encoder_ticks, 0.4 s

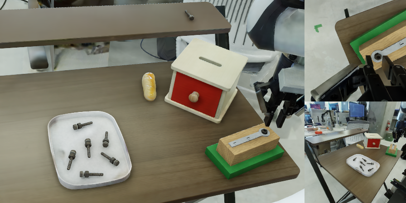R joints -33 29 8 -116 -7 145 -11, 544 -252 96, -1 0 -100, 16 99 0, 24. Camera -97 213 690, 74 -22 -63, -17 -98 15
1677,2375,2135,727,1970,3702,1921,24

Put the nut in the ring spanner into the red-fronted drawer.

1690,2402,2135,747,1960,3710,1924,23
